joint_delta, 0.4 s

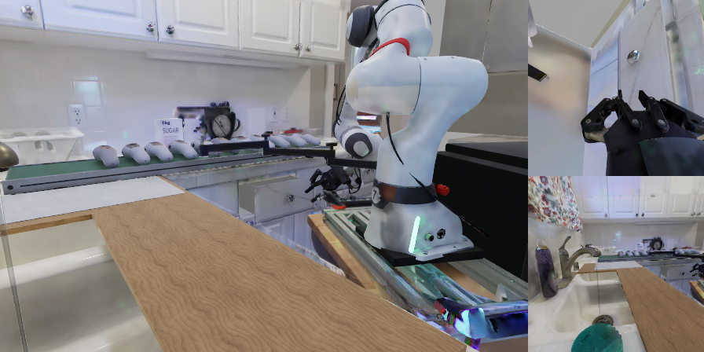R joints -110 45 8 -115 75 135 -30, 11 -579 -124, 70 -28 -66, 34 -68 65, 44. Camera 400 591 237, -16 -96 -22, -99 17 0

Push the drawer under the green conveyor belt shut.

R512585531621536500482501
